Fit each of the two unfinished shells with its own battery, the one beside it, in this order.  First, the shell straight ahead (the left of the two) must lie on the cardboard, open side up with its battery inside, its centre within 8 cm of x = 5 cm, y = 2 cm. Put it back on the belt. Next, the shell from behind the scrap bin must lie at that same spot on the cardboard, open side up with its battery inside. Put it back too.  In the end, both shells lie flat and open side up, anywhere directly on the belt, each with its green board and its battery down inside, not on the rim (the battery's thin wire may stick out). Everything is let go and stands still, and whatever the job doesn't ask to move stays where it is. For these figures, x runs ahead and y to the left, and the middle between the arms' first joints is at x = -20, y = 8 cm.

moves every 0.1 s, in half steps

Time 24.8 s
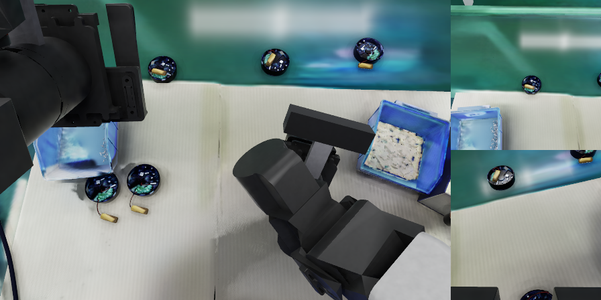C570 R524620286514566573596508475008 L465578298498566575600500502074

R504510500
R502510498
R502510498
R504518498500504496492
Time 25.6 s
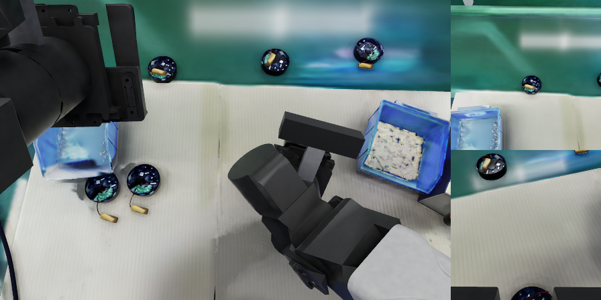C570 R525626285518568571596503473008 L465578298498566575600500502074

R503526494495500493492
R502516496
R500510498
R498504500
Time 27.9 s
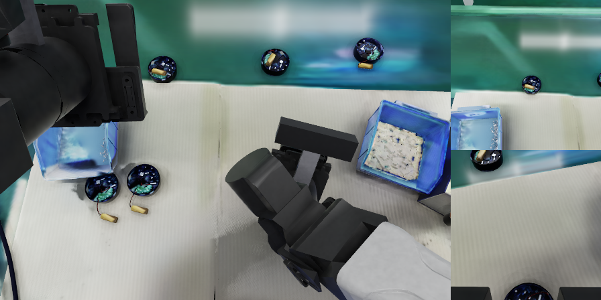C570 R526627285519568570596501473014 L465578298498566575600500502074

R483404508522494522500
R485410484513480515500
R490428459501466506500
R494458437488452495540
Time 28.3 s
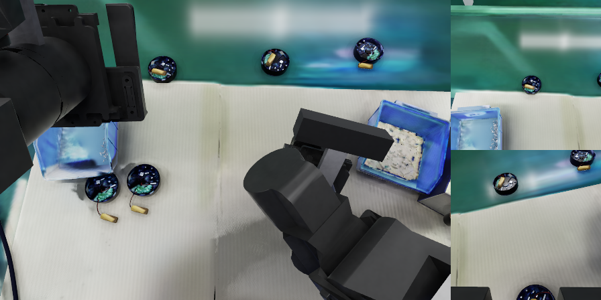C570 R525614282509565576597510480021 L465578298498566575600500502074

R497480425483442488540
R499500432481446486540
R498506441483452488523
R501518470487470491511
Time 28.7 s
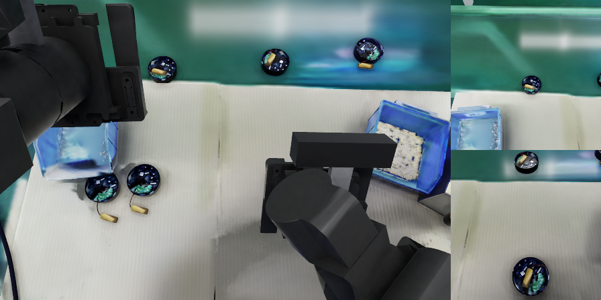C570 R525613273497571570600503501072 L465578298498566575600500502074

R507528493489486491500
R508524499493494493500
R506518499494494495500
R504508500
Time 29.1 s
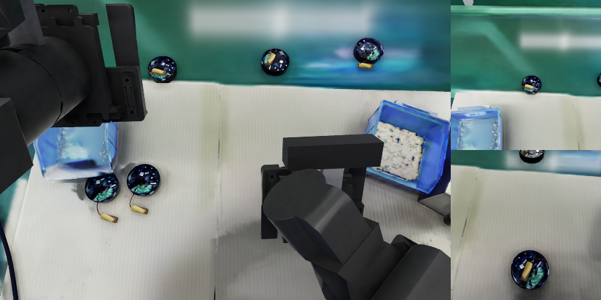C570 R526615272497574567600500505072 L465578298498566575600500502074

R502508500
R502506500
R502508498
R502506498
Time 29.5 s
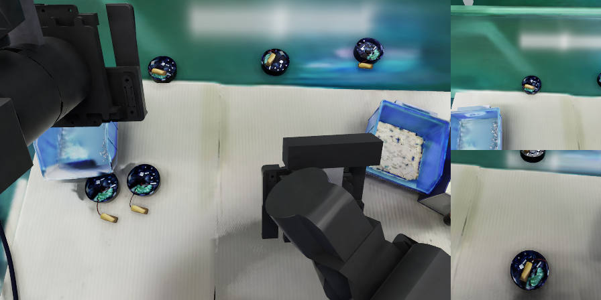C570 R526616272496574567600500506072 L465578298498566575600500502074

hold
hold
hold
hold
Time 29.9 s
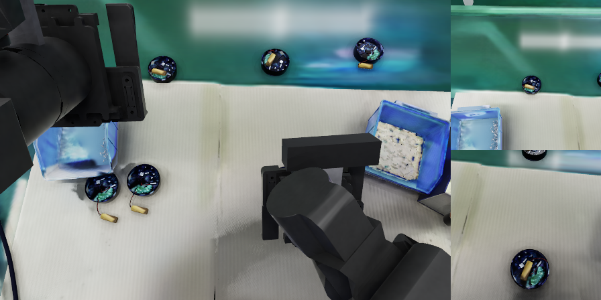C570 R526616272495574567600500507072 L465578298498566575600500502074

R497500512504502504500
R495500526507502507500
R494506544509500509500
R495518554509500507500
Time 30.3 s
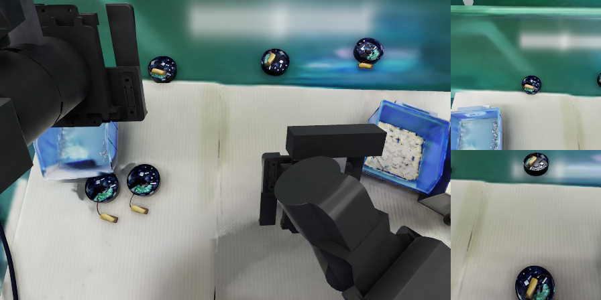C570 R524615279492569572600506505072 L465578298498566575600500502074

R501534552506498503500
R506548545
R508556523493496493500
R508560505489496489500
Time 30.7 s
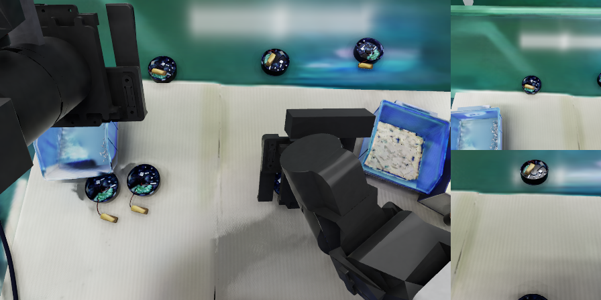C570 R525622286492568573600506505072 L465578298498566575600500502074

R507556493487496489500
R507550491485498488500
R507538491489498491500
R505528494491500493500
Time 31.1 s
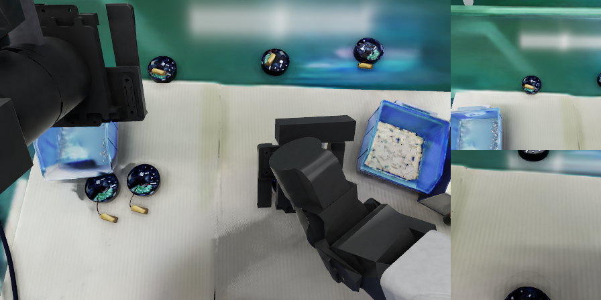C570 R526630285495573568600501506072 L465578298498566575600500502074

R502514496
R500508498
hold
hold
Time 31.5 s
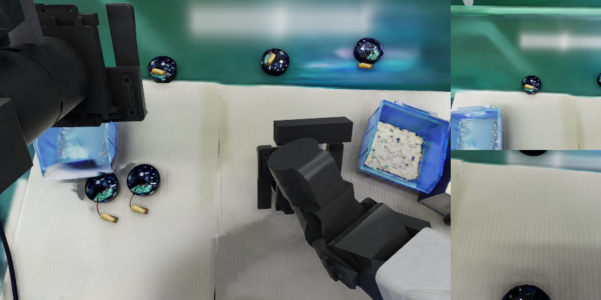C570 R526631285495574567600500507072 L465578298498566575600500502074

R500502500500500500474
R500502500500500500474
R500502500498500500485
R500502500498500500493
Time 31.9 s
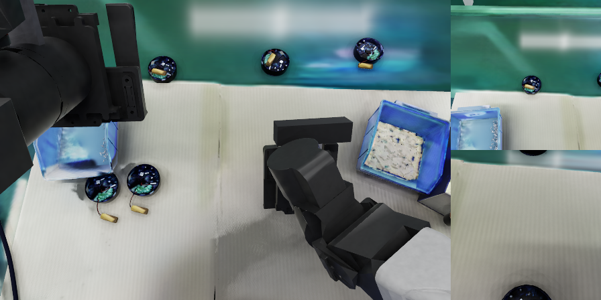C570 R526631285495574567600500507053 L465578298498566575600500502074

R500502500500500500493
R500502502500500500493
R495480506506500505490
R493460509511500509490
R488432519519500514490
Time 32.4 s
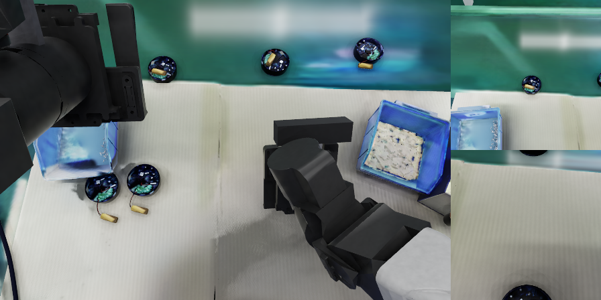C570 R526630285495573568600501507053 L465578298498566575600500502074

R485406525526500519490
R485414547521500514490
R487432565513500507490
R488458597504498500504
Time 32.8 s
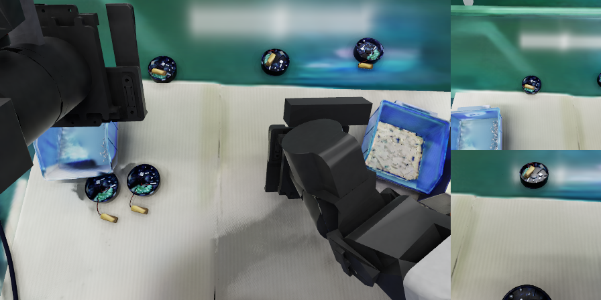C570 R525621292492568573600506505053 L465578298498566575600500502074

R490482618497496494500
R500492639495492493490
R509488654496490496490
R521478669502490498490
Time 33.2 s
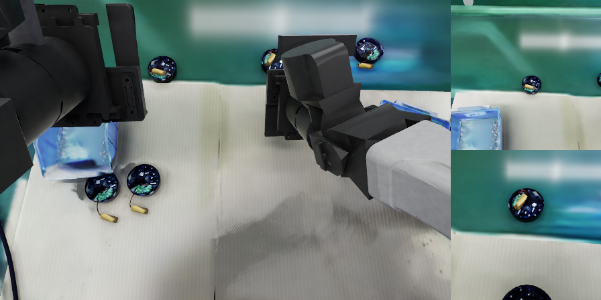C570 R527623315495573568600503504053 L465578298498566575600500502074

R531472674506488499490
R546476667508486499490
R557480658508486497504
R563488637508486497500
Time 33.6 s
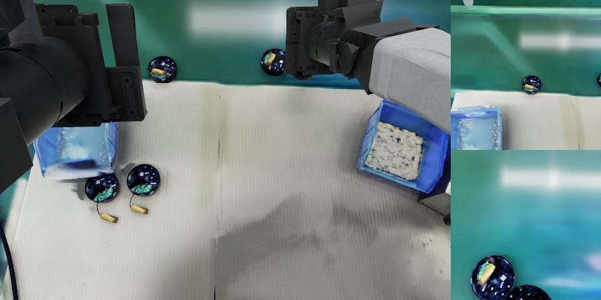C570 R538623342495572569600501506053 L465578298498566575600500502074

R562492621508486497490
R549496589508488497490
R537500570506488497490
R516498540504490498490
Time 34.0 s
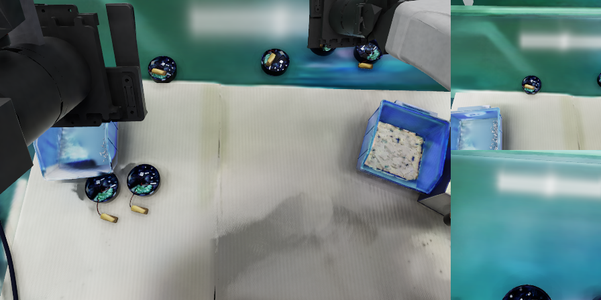C570 R548626356494572569600500509053 L465578298498566575600500502074

R499494526504492500504
R492488515504494500490
R492484515506496501493
R495482514506498499493
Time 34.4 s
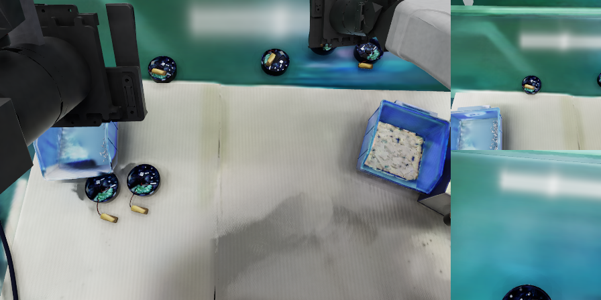C570 R548627356492572569599500511053 L465578298498566575600500502074

R495484514506498499493
R497484514
R495484514
R495494512504498500490
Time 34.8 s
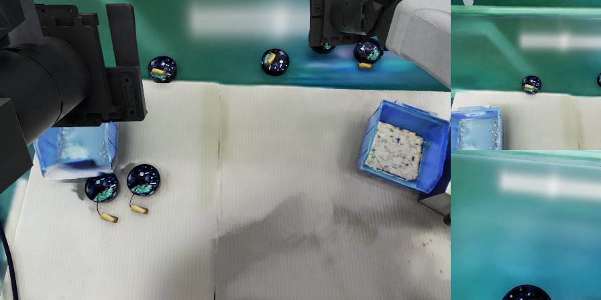C570 R548626357492572569599500511053 L465578298498566575600500502074

R497506506500500500490
R498526500496500500490
R498538498494500499504
R498536496494500499500
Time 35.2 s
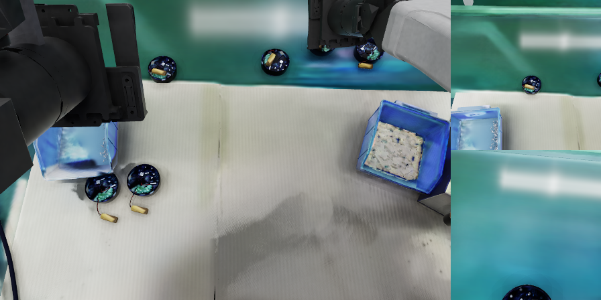C570 R548630357492573568599500511053 L465578298498566575600500502074

R498528498496500500490
R498514500
R496510500
R498506500
